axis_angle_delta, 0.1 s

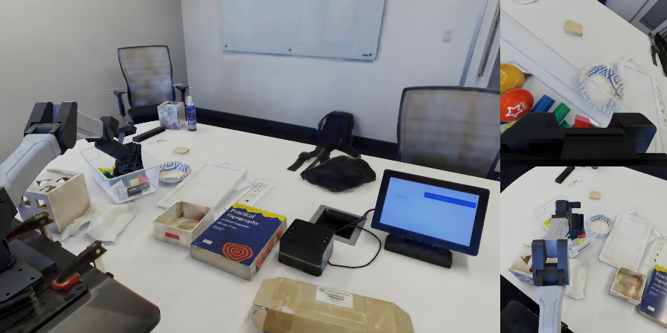R 561 265 53, 68 -11 -72, 21 -92 34, 28. Camera -145 -630 615, 77 45 -44, 50 -86 0

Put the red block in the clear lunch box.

gripper: 4.4
